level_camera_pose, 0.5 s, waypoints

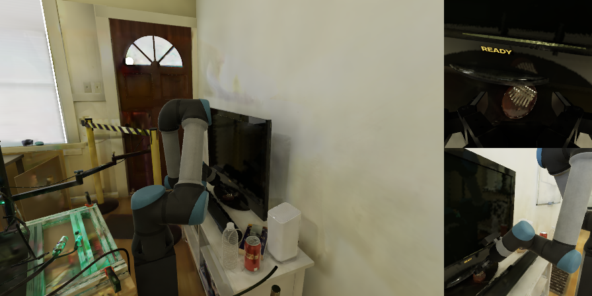R 24 598 1231, 58 72 38, 55 0 -83, 84. Camera 676, 0 25 97, 100 0 0
R506649558558572538555500417084

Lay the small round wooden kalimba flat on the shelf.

R510663561556574537555500417085
